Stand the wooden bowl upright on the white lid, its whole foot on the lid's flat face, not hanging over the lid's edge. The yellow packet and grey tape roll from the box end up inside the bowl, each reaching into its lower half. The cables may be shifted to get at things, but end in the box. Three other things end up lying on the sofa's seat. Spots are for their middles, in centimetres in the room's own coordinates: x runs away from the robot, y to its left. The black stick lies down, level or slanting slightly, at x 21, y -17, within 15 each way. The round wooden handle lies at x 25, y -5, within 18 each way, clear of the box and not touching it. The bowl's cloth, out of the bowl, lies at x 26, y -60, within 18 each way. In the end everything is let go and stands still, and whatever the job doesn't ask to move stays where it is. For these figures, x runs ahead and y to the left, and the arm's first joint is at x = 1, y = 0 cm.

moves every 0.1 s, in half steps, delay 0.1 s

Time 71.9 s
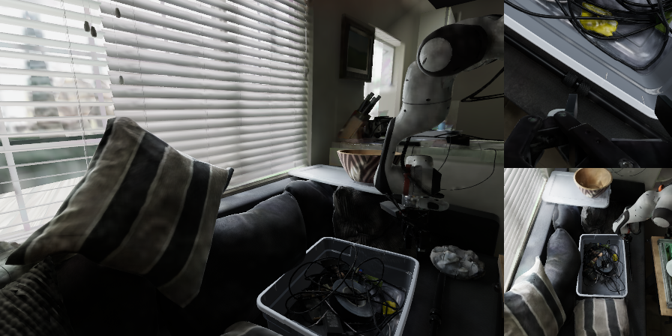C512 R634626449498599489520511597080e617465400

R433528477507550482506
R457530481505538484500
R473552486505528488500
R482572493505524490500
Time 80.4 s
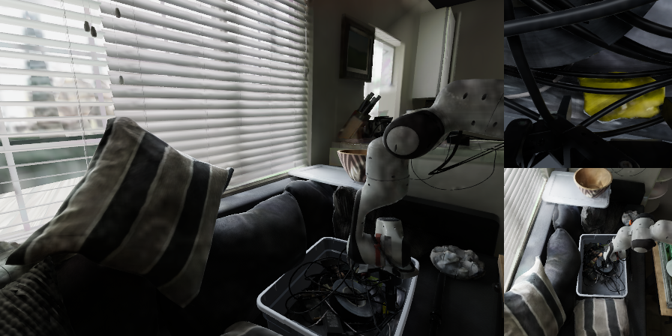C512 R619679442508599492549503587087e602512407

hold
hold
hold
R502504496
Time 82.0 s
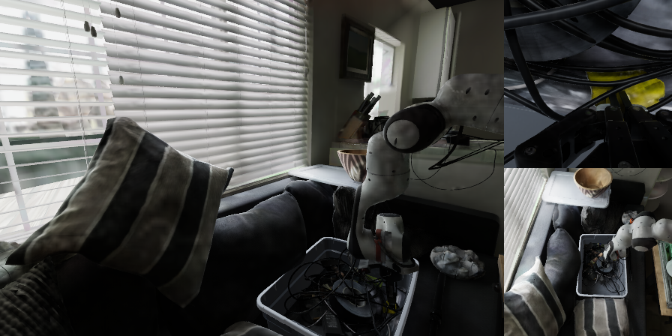C512 R619675443508599492550503587000e602509407

R498534500
R498534500
R498534500
R498534500
R498534500
R498532500
R498532500
R498532500
R498532500
R498532500
R498532500
R498532500
R498532500
R498532500
R498532500
R496516500
R496500502
R497490508502498500540
R499480514502498498540
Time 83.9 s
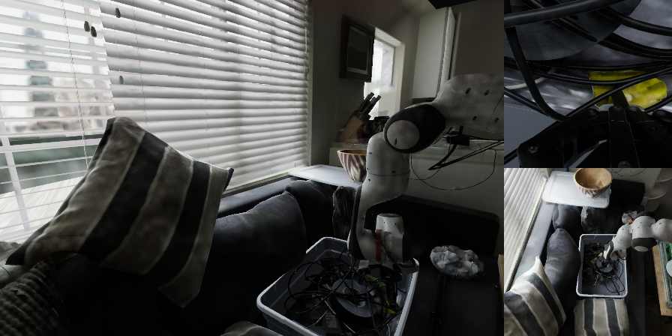C512 R619675443508599492550503587002e602509407

R499474520504496498540
R502470524504496496540
R505472520504498496540
R507476515504498496540
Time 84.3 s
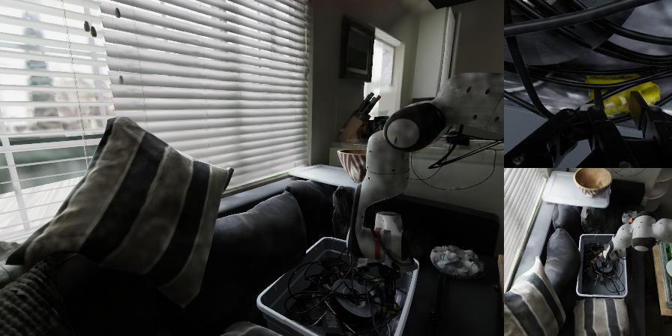C512 R618673445508600494548502587040e602508407

R507480509502500496540
R510482505502500496538
R510484505502500496529
R508484505502500496520
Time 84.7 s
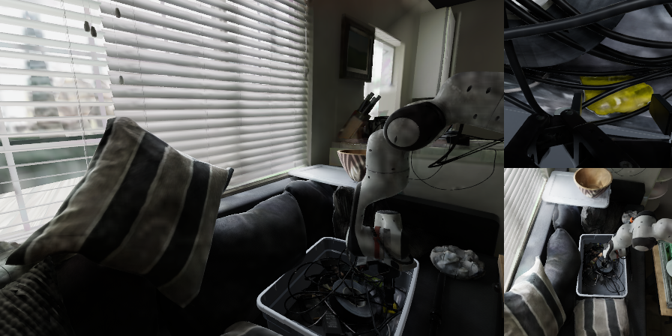C512 R618672446508600494548501587082e602507407

R506484504502500496510
R504488502
R502492500
hold
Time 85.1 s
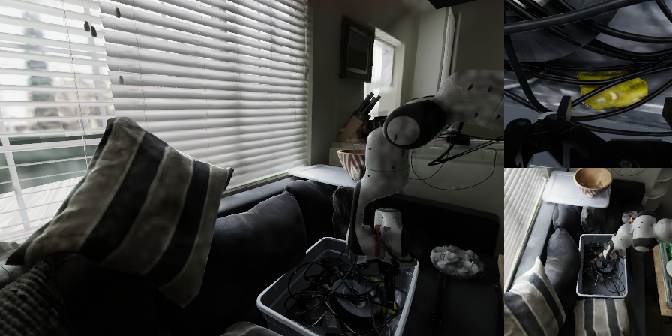C512 R619670446509599495548500587088e601506406

hold
R502504502
R502504502
R500504502
R500504502
R500504502
R500504502
R500504502
R500504502
R500504502
R500504502
R500504502
R500504502
R500504502
R500504502
R500504502
R500504502
R500514502
R502524502500498502500
R504532500
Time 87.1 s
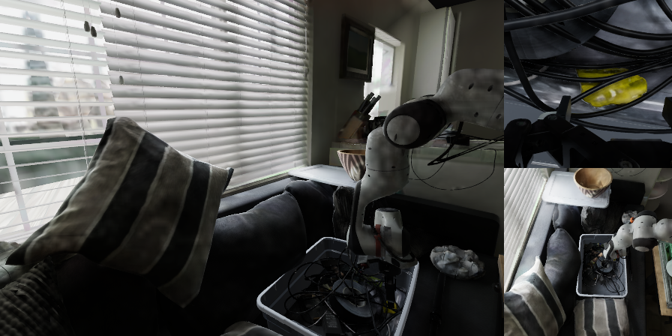C512 R619672446510599495549500587088e601507406

R504536500
R502530502
R500526504
R498522504
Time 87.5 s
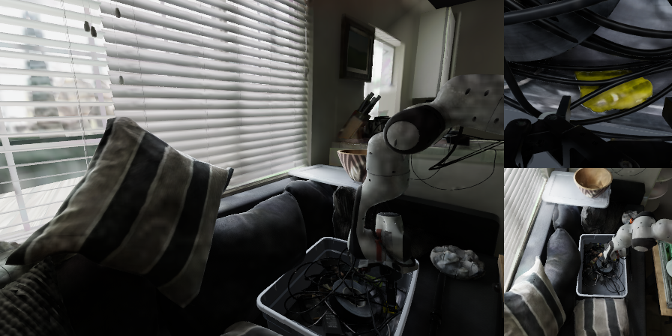C512 R620676446510599495549500587088e602510407

R498516504
R498516502
R498518502
R498520502
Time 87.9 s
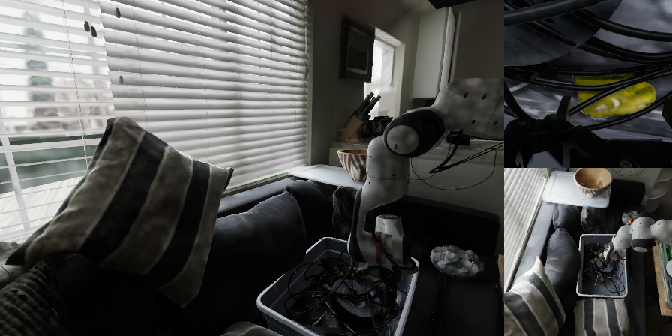C512 R620677446509599495549500587088e602512408

R498522502
R498516502
R500512502
R502508502
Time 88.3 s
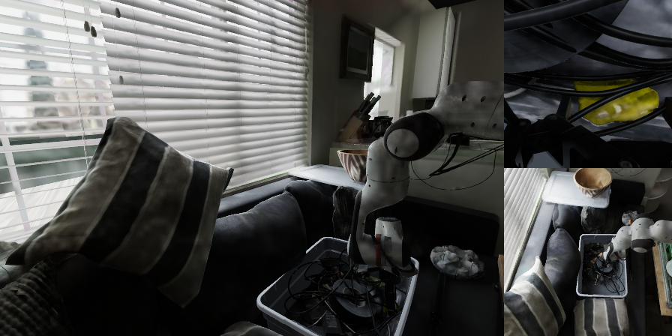C512 R620679446509599495549500587088e603514408

R504506500
R504506500
R504506500
R504506500
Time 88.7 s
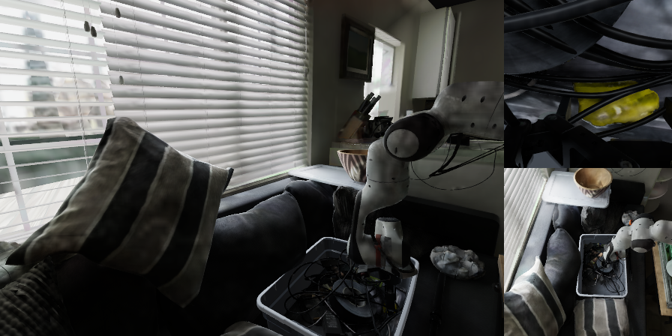C512 R620679446509599495548500588088e603514408

R504506500
R502506500
R502506500
R502506500
R502506500
R502506500
R502508500
R502508500498498502460
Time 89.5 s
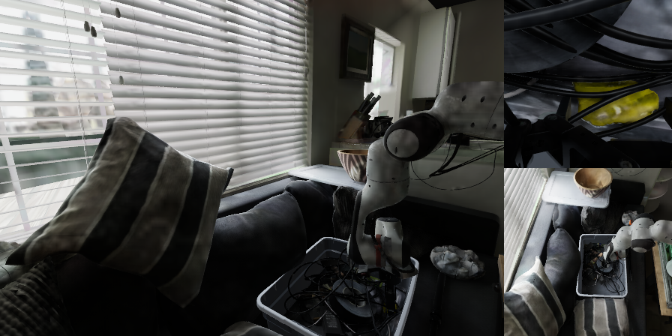C512 R620679446509599495548500588088e603514408

R502508500498498502460
R502508498498498502460
R505508492498500502460e504506502
R503508492498500502460
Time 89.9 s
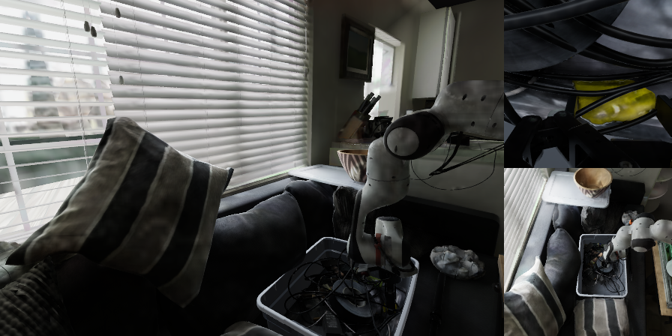C512 R620678446509599496548500588076e603513408

R503508492498500500460
R503508492
R503508492
R503508492
R503508492
R503508492
R503508492
R503508492
R503508492
R503508492
R503508492
R503508492
R503508492
R509502491494500494490
R513496489491500487490
R517488485487500479490
R517482483486500471490
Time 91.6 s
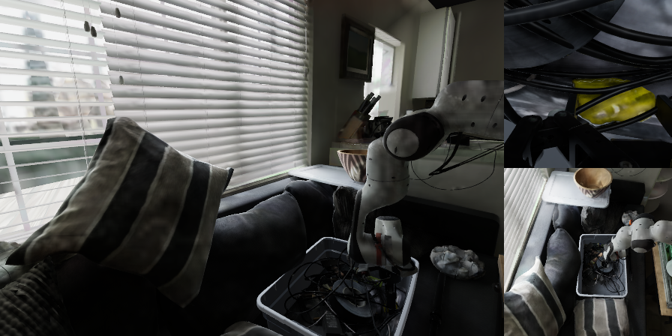C512 R621678446512599493547501588076e600514405

R515474483481500463490
R515466485479500454490
R506450494483502459490
R500438502486502465490
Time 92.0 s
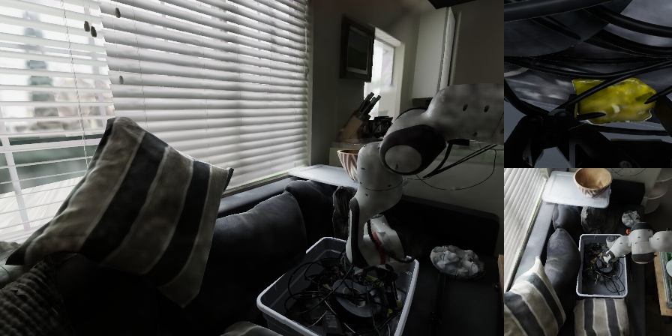C512 R623674443532593483546501589076e589516394

R491414507493502479490
R481394515499504492490
R467362516502506504490
R459334507503508512490
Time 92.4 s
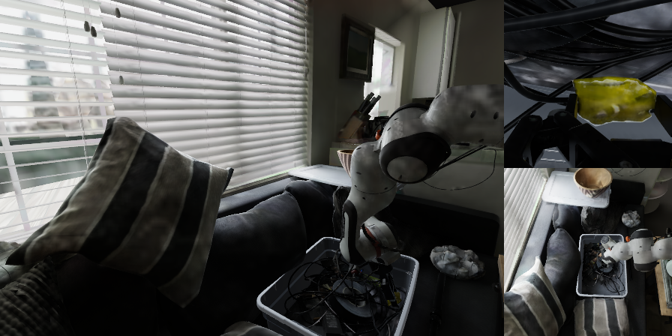C512 R622666448537592485544497590076e585512389

R465360489499508512490
R463350481499506516490
R463342479499506518490
R469326486503508520490
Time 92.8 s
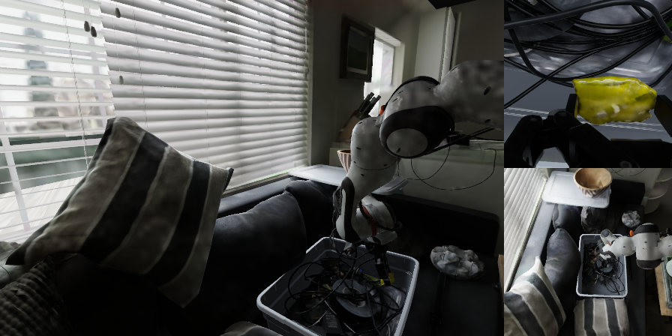C512 R618649453532594488546496589076e585498386

R476360478501508516490
R478354476503510520490
R485350481505514520490
R491334489508518523490
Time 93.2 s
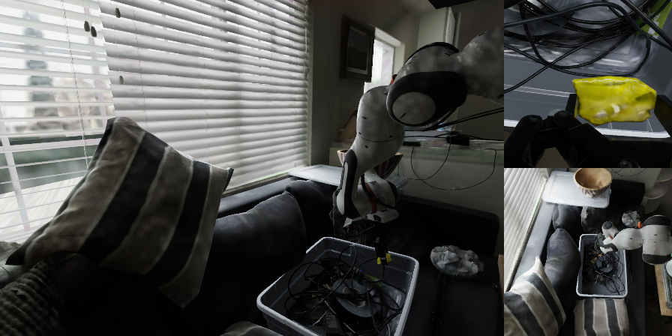C512 R617628457525597493551493586076e589480382

R496324496512524527490
R500320496514528529490
R504322494514530531490
R505326492514532531490e613346436
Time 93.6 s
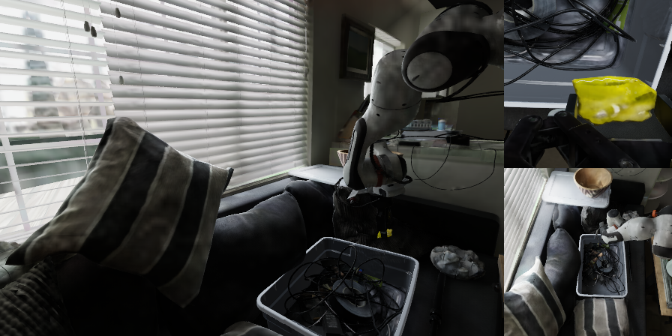C512 R620606464517599501559489580076e595465377

R503332492514532531490
R500338496514532533490
R502346504516532533490
R503354512516534533490
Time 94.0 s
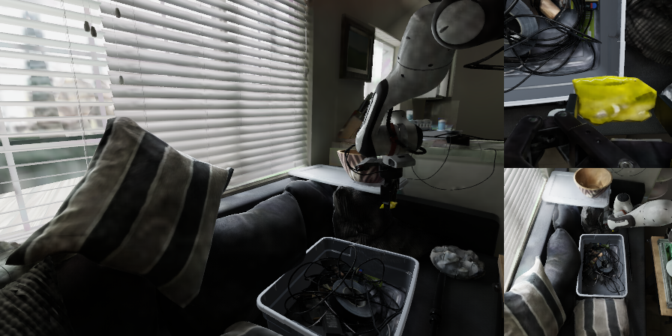C512 R625582471509599510571486570076e607450370

R506366525514532533490
R510376535514532533490
R515388549512532531490
R515394565512530529490
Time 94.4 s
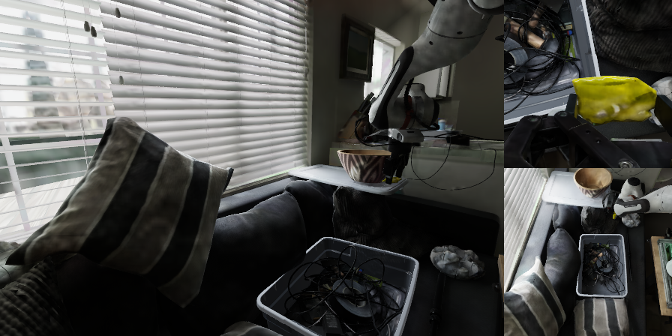C512 R632560482501597523583487555076e618441366

R518402584510528527490
R521410594508528527490
R521426592506524525490
R514440585504520522490
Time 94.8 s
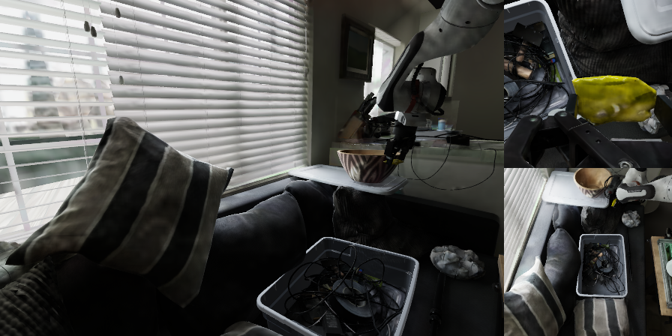C512 R639548495498595530589488544076e622440369

R508452581503518520490
R494470558501514516490
R494474560501514514490
R495476566501514512490
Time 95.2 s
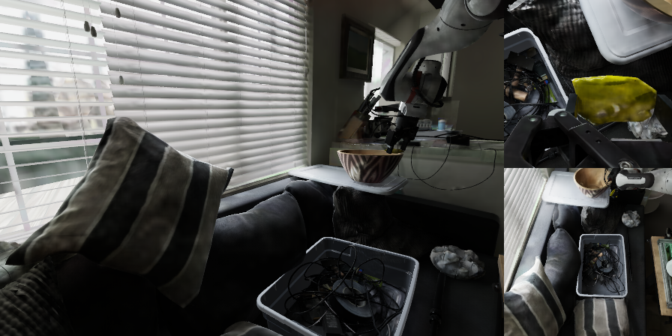C512 R644541506495594534592492538076e624442375

R503474576501516514490
R500478562499514512490
R499480568499512512490
R495482576501512512490
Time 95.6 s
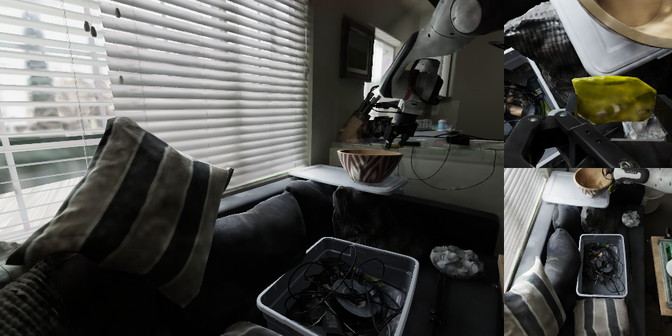C512 R649538516495593536594493532076e623446382

R494480588503514514490
R491486572501512512490
R489492575501510512490
R482496583501510512490
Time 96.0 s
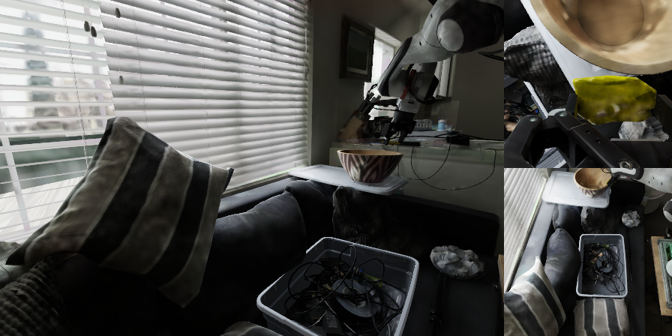C512 R652536527495592539596494527076e623452390

R481496595501510514490
R480496579499510512490
R476504582499508510490
R472510588499508510490
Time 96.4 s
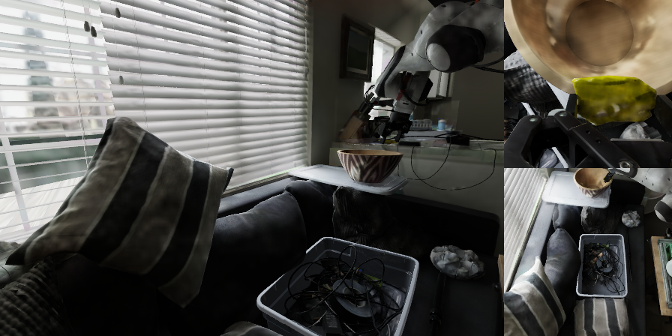C512 R654537538495591540597495523076e624459399

R465512594501506512490
R466512580501506512490
R469510574499504510490
R465506564499504510490
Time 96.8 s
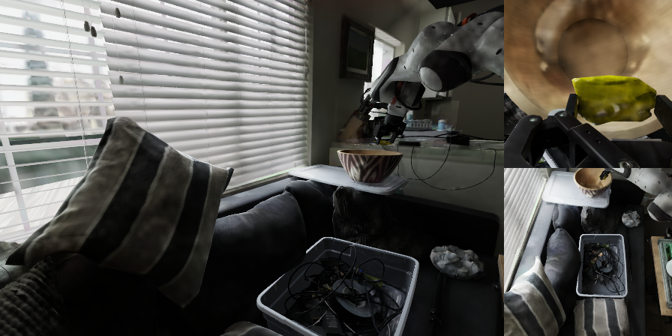C512 R655540550496591542598496519076e627469408

R464502560499504510490
R462500551499502512490
R463498543499502512490
R463496535499502512490
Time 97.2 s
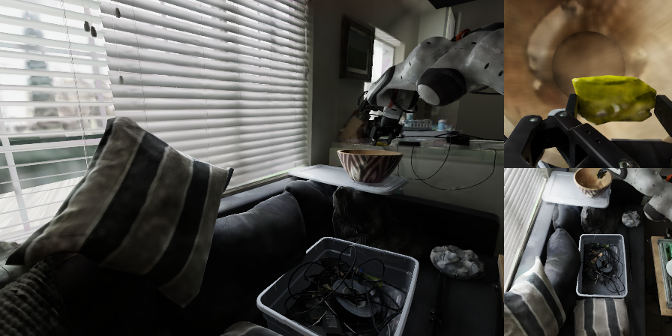C512 R655542557496590542598496518076e630475413

R462494529499502510490
R460494525499500510490
R460494523499500510490
R460494521499500512490
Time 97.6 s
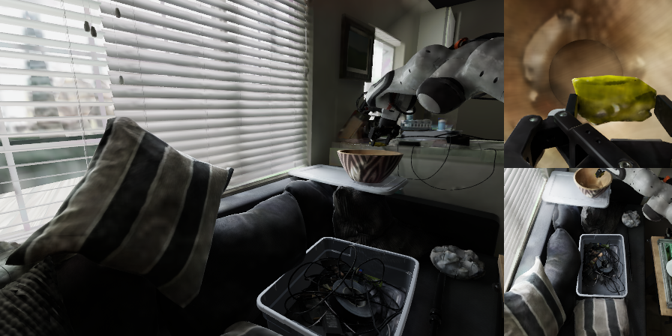C512 R655542560496590543598496518076e632479415

R463492517497502512490
R463492511497500512490
R462490505497500510490
R460490503497500510490
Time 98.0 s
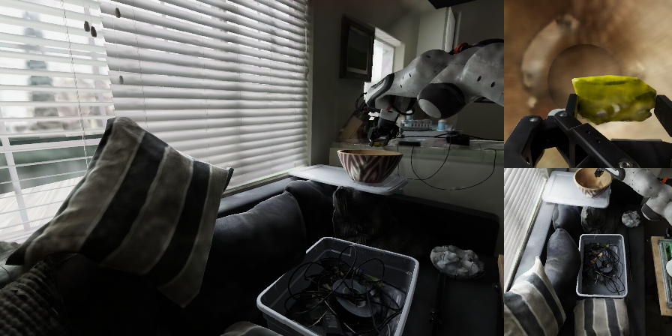C512 R655543563496590543598496517076e634482417

R460490499497500510490
R460488499497500510490
R468490500499500508490
R480494499500500506490
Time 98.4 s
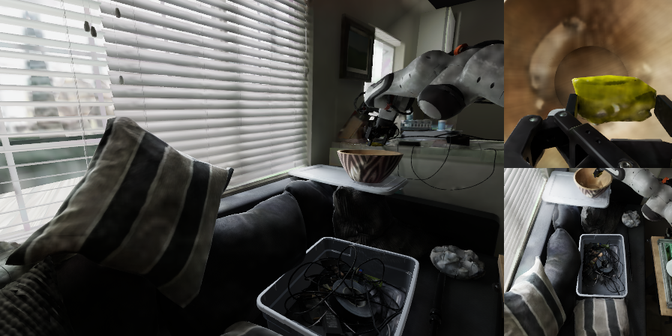C512 R651542563493590543599499517076e634482417

R490498497
R496500496
hold
hold
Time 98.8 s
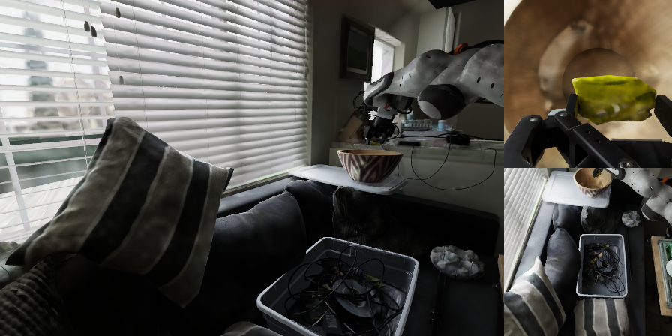C512 R649543563492590542599501517076e634484418

hold
R500530502
R500560506
R499574510
R503590514504502500490
R506594523506502498490
R508584523508500499490
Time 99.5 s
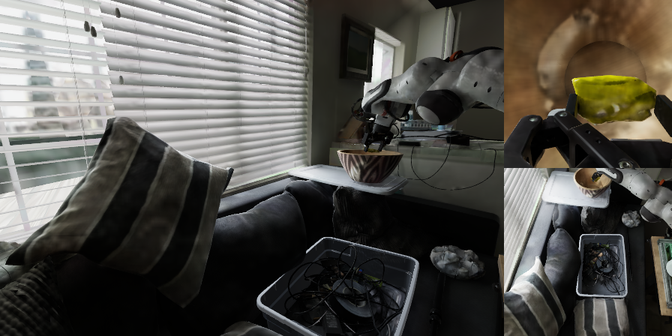C512 R648554563491591541599503516076e633487419

R510586523506500498490
R508580523506498498490
R508572523506498498490
R508550523508496497490
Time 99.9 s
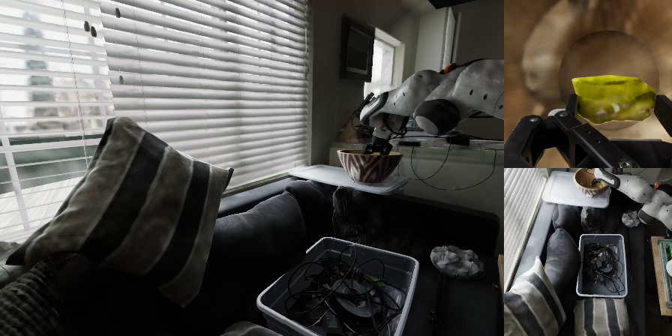C512 R648568563491591540599503514076e633494421

R506540523508496497490
R505534520508496497490
R505532520506496498490
R507530519506496498490
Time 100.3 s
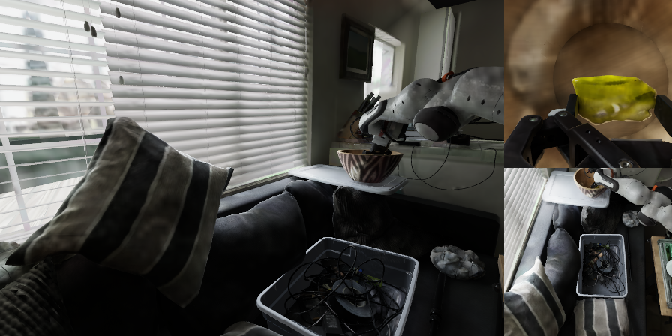C512 R648574564492591540599503515076e634497421

R509526519506496498490
R509522519506496498490
R507520519506496498490
R507518519508496499490
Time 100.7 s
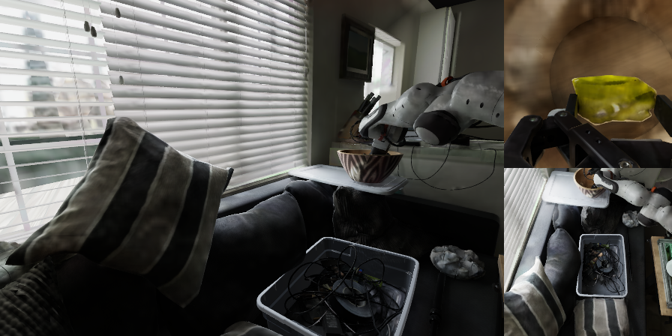C512 R648578564491591540599503515076e635500422

R505518516508498499490
R505514516506498496490
R505510516506496496490
R507504517506496496490
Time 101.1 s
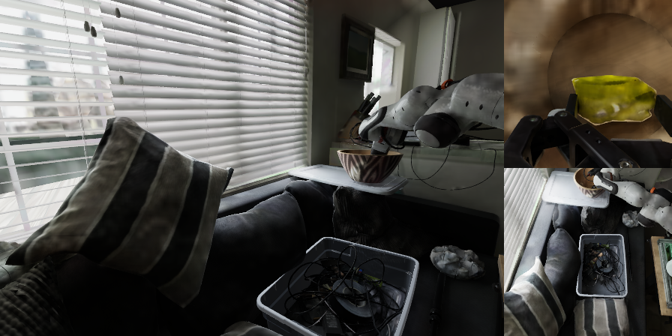C512 R648580564491591540599503515076e635502422

R509502515506498498490
R509500515506498498490
R509500515506498498490
R507500513506498498490
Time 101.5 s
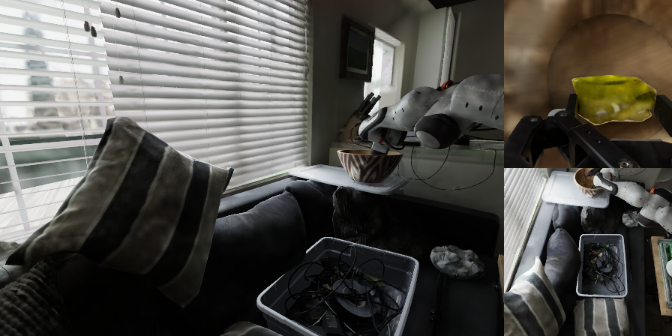C512 R649580565491591541599503515076e636503423

R503502508504498498514
R502502504502498498512
R500500502502498498512
R498500500500498500507
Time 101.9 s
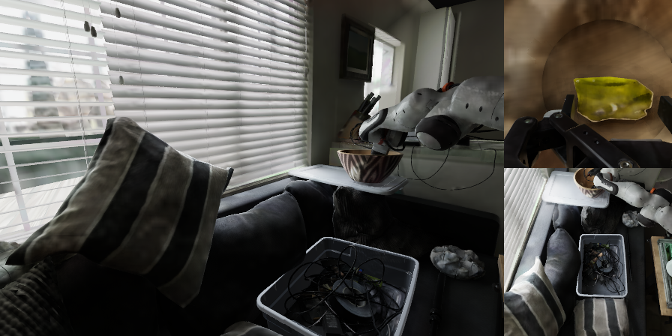C512 R649580566492590542599502516088e637503423

hold
hold
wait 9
R501452488
R499404480
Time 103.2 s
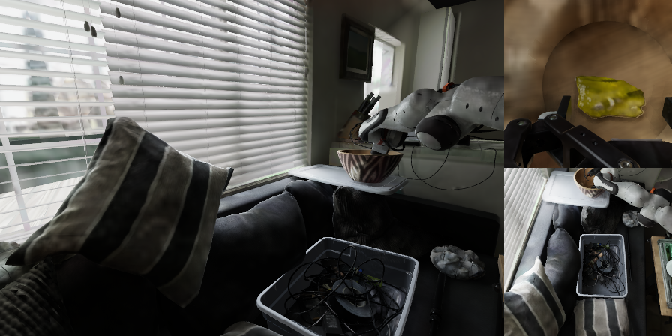C512 R649580567491590543599502516088e636501422

R500360468
R501334456
R503332434
R504342416494500500500
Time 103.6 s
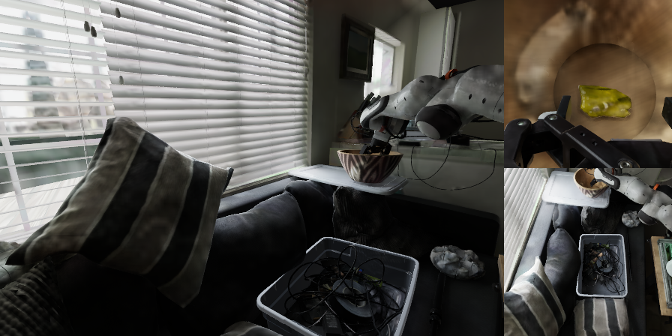C512 R649555566491589545598501518088e633489419

R504388394494496500494
R503430378494492500494
R504464364494492500495
R506486384494494498500
